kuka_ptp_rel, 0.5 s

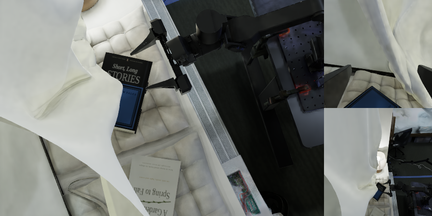R joints -5 102 78 19 -14 -11, 559 -5 313, 98 16 -9, 17 -97 17, 86. Camera 596 323 1208, -6 -24 -97, -97 25 0

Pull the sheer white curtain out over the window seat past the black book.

PTP_REL {A1 -2.36, A2 12.10, A3 1.61, A4 24.24, A5 -5.89, A6 -4.31}
